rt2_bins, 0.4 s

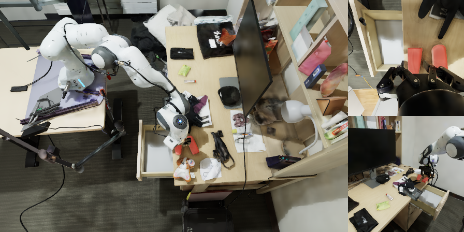R 559 -481 13, 0 1 -100, 100 -6 0, 67. Camera 475 -904 1275, 6 44 -90, 99 -10 1

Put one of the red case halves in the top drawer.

0 128 128 128 128 128 128 58
